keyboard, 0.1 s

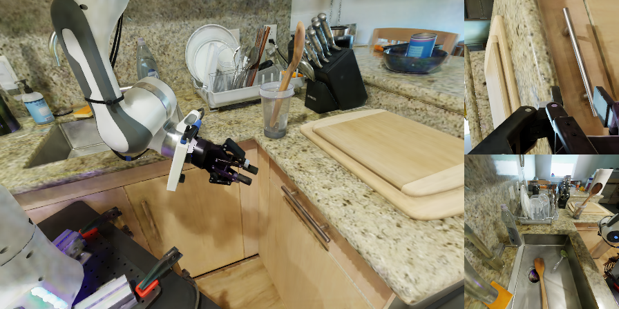R 20 355 446, 88 41 -22, -40 91 10, 36. Camera 522, -4 55 84, 100 7 0

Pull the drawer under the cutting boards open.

> d2 f9 s1 k1 q1 l1 x1
